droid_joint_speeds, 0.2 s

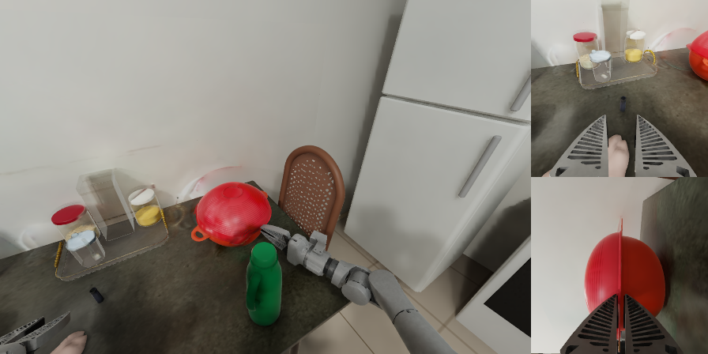R joints -41 -11 -7 -64 81 -48 28, 599 27 108, 61 79 0, 0 0 -100, 9. L joints 112 7 -54 -141 -40 41 -17, 289 522 130, 77 14 -62, 19 -98 3, 46. Base. Camera 48 24 679, 85 0 -53, 0 -100 0

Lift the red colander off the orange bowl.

[0.01, 0.00, 0.00, 0.01, 0.00, 0.00, 0.01, 1.00, 0.00, 0.00, 0.00, 0.00, 0.00, 0.00, 0.00, 0.61, 0.000, 0.000, 0.00]
